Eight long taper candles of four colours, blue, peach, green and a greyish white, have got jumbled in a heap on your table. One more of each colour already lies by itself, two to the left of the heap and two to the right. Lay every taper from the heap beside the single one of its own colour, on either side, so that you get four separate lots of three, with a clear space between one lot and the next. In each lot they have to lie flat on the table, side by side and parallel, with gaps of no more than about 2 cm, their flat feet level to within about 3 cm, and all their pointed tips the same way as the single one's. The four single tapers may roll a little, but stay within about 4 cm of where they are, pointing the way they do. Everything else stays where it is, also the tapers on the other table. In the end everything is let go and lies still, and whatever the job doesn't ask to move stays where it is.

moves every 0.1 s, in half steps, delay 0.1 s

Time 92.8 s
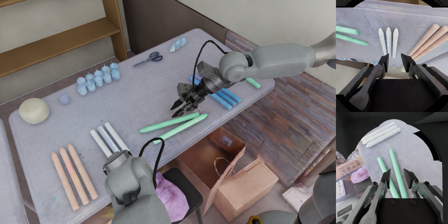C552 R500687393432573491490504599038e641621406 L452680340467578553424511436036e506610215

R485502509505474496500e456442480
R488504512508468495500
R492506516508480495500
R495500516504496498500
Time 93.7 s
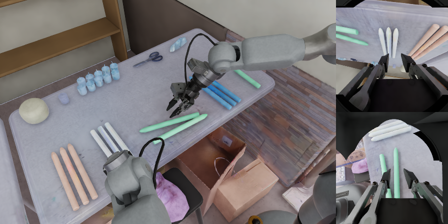C552 R497688394440577478467501594038e630611401 L452680340467578553424511436036e506610215

R501566503
R501564503
R501552503
R501544503
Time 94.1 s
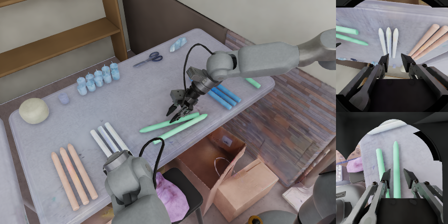C552 R497699394440577478467501594038e629616401 L452680340467578553424511436036e506610215

R500530500
R500522500
R500514500
R499510502
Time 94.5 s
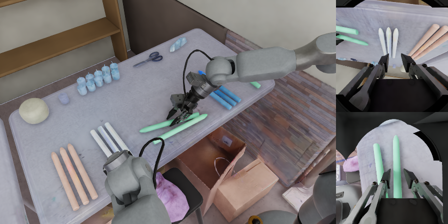C552 R497704394440577478467501594038e628619400 L452680340467578553424511436036e506610215

R500506500500500500462
R500504500500498500462
R500502500500498500474
R501502503500500500480
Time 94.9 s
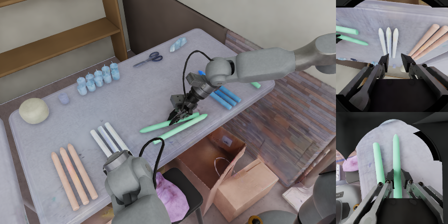C552 R497705394440577478467501594021e628620400 L452680340467578553424511436036e506610215

R502502501500500500480
R500502500500500500480
R501492498
R501482498
R500460500
R497438498
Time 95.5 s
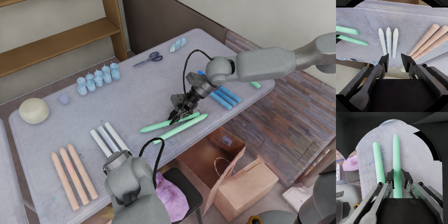C552 R497703394440577478467501594021e628618401 L452680340467578553424511436036e506610215

R496420500
R497414498
R497444498
R498476496
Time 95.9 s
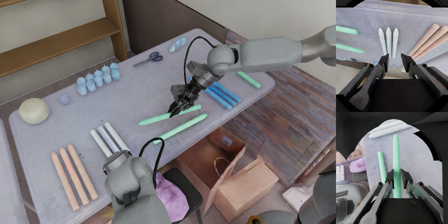C552 R497692395440577478467501594021e629612401 L452680340467578553424511436036e506610215

R500498496
hold
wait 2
R502498501e503496502
R506500509502504501490e508486502
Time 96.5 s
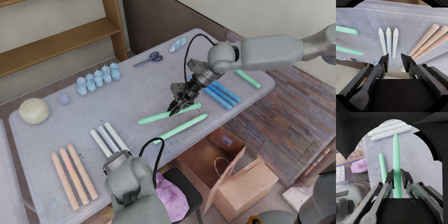C552 R497689394440577478467501594021e630611401 L452680340467578553424511436036e506610215

R515502521502508501490e514472504
R527506533503510499490e520460503
R539510547504514500490e524450503
R551512566506522499490e531440500
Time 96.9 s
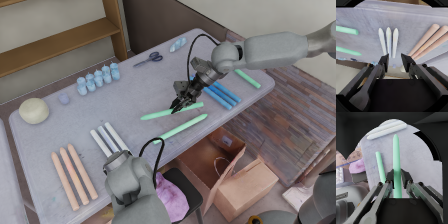C552 R500689399438576482473501596021e632605401 L452680340467578553424511436036e506610215

R567518586504528498490e534434498
R581518604502534497490e536432494
R604520628503544495490e543430491
R622514646505552496490e547428489
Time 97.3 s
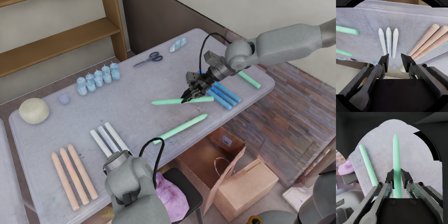C552 R513692417436577497496500600021e639593401 L452680340467578553424511436036e506610215

R644510655505556496490e549428486
R664506660506560494490e549432481
R682502659508564495490e548438480
R688496644507564497490e546444479
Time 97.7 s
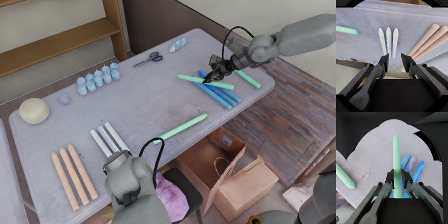C552 R537693445440577522532498595021e647581398 L452680340467578553424511436036e506610215

R692494623505560496490e543452480
R681490602505554496490e540458480
R658490579507546497490e532468482
R622492554504534498490e525476487
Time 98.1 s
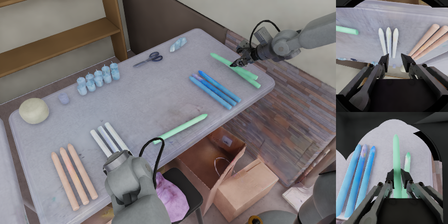C552 R576691474459576550572493570021e657570394 L452680340467578553424511436036e506610215

R575496527501520498490e514486492
R530496512500508500490e507494497
R506498501
hold
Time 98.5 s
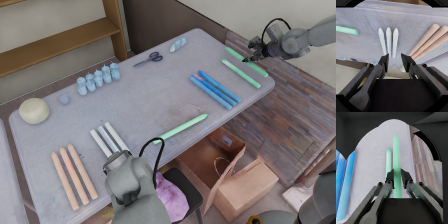C552 R589690479466576555580492560021e659568393 L452680340467578553424511436036e506610215

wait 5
R503520499
R503538502
R506556501
R506558506e512546531
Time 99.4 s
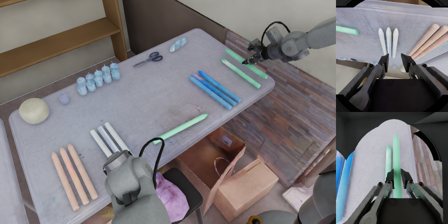C552 R590693479466576555580493560021e659569394 L452680340467578553424511436036e506610215

R504548505e517544529
R499536502
R493518503
R498514503
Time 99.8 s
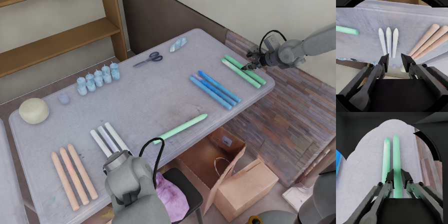C552 R591703479466577554580493560021e660577399 L452680340467578553424511436036e506610215

R498506503503500499514
R498502503503500499507e509508505
R497502501500500500506e509508505
R497504498
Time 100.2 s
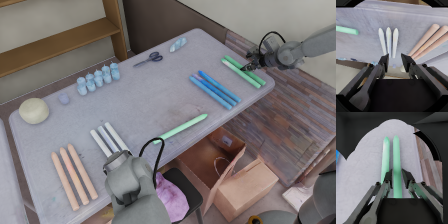C552 R591704480466576556580492560028e661578399 L452680340467578553424511436036e506610215

hold
hold
R498484499
R497468498
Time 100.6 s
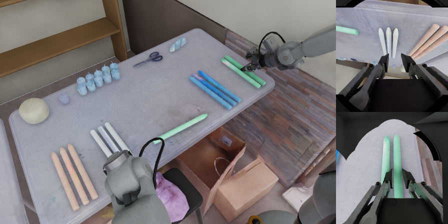C552 R591705480466576555580492560028e661579400 L452680340467578553424511436036e506610215

R494448499
R495442497
R497442498502500501508e528474485
R498446496502500501508e532478487
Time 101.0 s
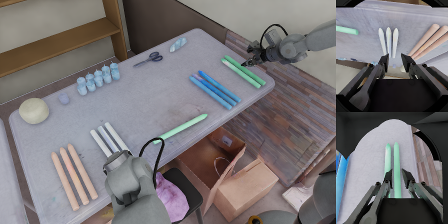C552 R590695480466576555580492560029e663573397 L452680340467578553424511436036e506610215

R499470494500500500506
R497488498
hold
hold
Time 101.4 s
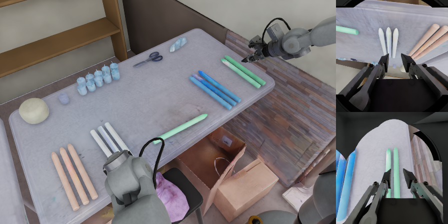C552 R589690479466576556580492560035e666571395 L452680340467578553424511436036e506610215

hold
R488500493500496500500e497500501
R455500477499486497500e489504503
R411498454499470497500e476506504
R369492431499454497500e466510505
R347492405499444497500e459514505
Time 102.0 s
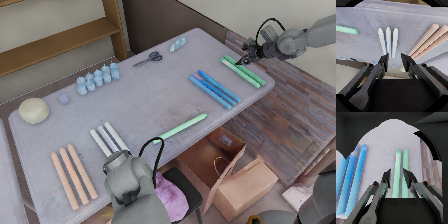C552 R578690472460577550570491571035e663572396 L452680340467578553424511436036e506610215

R333494378500438496500e452518506
R333496355500432493500e445522506
R341498339499430490500e440526505
R356496334500432488500e439528504
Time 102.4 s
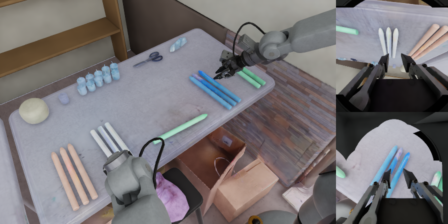C552 R546690446446580527529488595035e654575397 L452680340467578553424511436036e506610215

R374496331502434489500e438532502
R393494335503438488500e439532500
R413494348503444488500e443534498
R427490363504452490500e445534497
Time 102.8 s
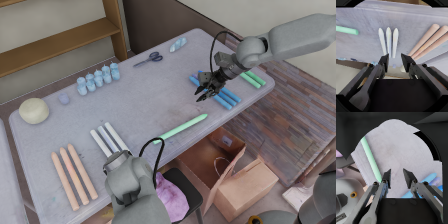C552 R526690416447585506487485598035e643581397 L452680340467578553424511436036e506610215

R444490385505460491500e454532495
R454488403504466493500e458528495
R463488423503474495500e465524495
R473490448502484497500e474518496
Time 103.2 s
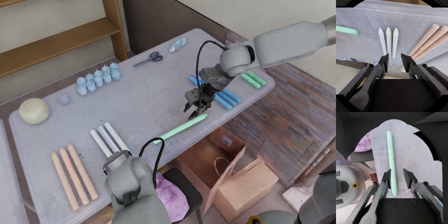C552 R514689390455589493454484587035e632587396 L452680340467578553424511436036e506610215

R484492469501492498500e485512498
R492496490e496506500
hold
hold
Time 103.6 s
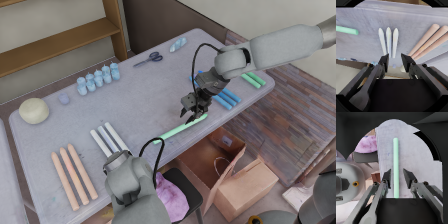C552 R512688385456589491449483585035e629589395 L452680340467578553424511436036e506610215

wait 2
R498524503
R496548507
R496562510
R497560512
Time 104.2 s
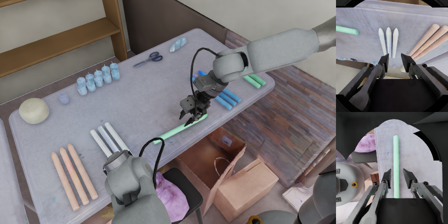C552 R511693385456589491449484584035e628593396 L452680340467578553424511436036e506610215

R495550511
R498542508e486514496
R498528508e489506495
R500520507
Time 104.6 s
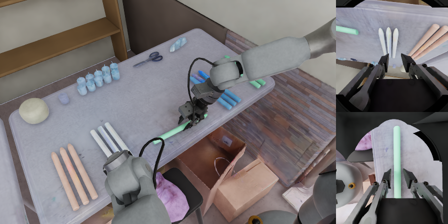C552 R510702387456589491449484584035e625598396 L452680340467578553424511436036e506610215

R499514506502500501490
R499514502500500500490
R501508503500500500467
R501504503500500500473
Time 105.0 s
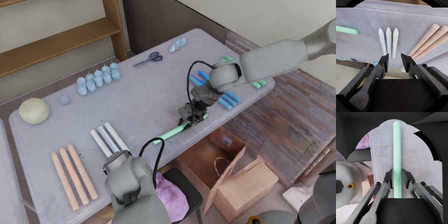C552 R510705387456589491449483584028e624599396 L452680340467578553424511436036e506610215

R501502503500500500479
R501502503500500500479
R501500503500500500479
R502490501
R503482499
R501458498
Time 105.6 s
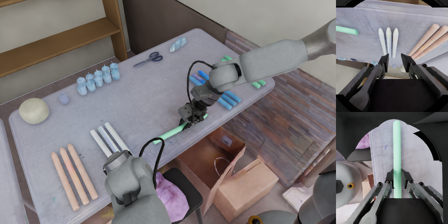C552 R510705387456589491449484584022e624599396 L452680340467578553424511436036e506610215

R501442494
R500424493
R502418492
R499446494
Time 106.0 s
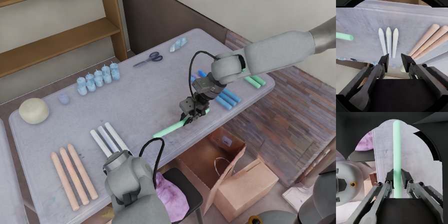C552 R511694387457590491449484585022e627593395 L452680340467578553424511436036e506610215

R497478498
hold
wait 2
R501500503502500501490e502498501
R499496521510496504490e504494500
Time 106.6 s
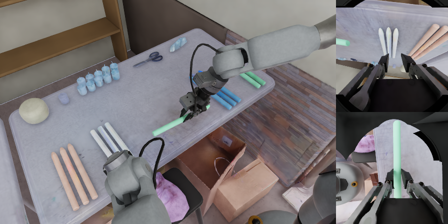C552 R511689387456589491449483584022e628589395 L452680340467578553424511436036e506610215

R498490548519492507490e510488499
R497482573527488510490e514480499
R498474591535484512490e517476499
R501468602539478512490e523472498
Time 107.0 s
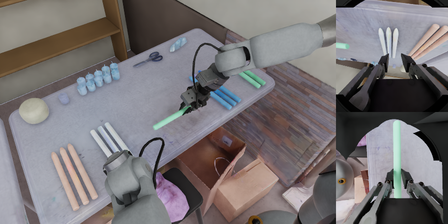C552 R510687397452587501444468577022e630587395 L452680340467578553424511436036e506610215

R507460607545474511490e525468497
R513454612549470509490e529464495
R520450604550464507490e532462494
R531450599550460503490e535460493
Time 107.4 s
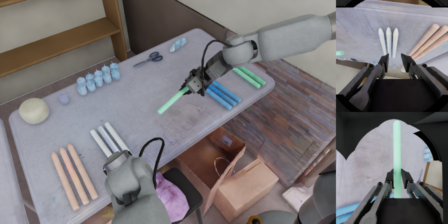C552 R511679419443580518434442549022e635581394 L452680340467578553424511436036e506610215

R545454591549458497490e537460493
R558460581546456491490e539460491
R574470571543456484490e540460489
R588480564540456478490e541462487
